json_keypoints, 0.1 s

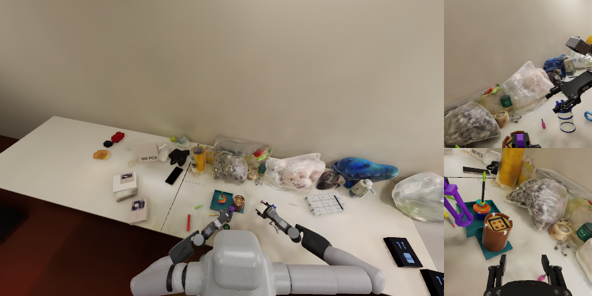R 391 -208 168, 75 54 -39, 65 -71 27, 58. L 357 -8 206, 68 -73 -2, -71 -66 -24, 10. Camera -42 72 1269, 65 -1 -76, 0 -100 2
{"right": {"points": [302.0, -272.2, 214.6, 365.9, -179.8, 157.1, 417.1, -235.3, 178.1]}, "left": {"points": [274.9, 80.0, 208.4, 345.9, -17.7, 202.7, 367.3, 2.0, 209.9]}}

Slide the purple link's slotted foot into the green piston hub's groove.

{"right": {"points": [297.6, -243.7, 210.1, 361.5, -149.5, 155.5, 413.0, -204.4, 177.3]}, "left": {"points": [288.6, 80.8, 193.4, 371.2, -6.9, 192.8, 384.1, 7.5, 197.9]}}
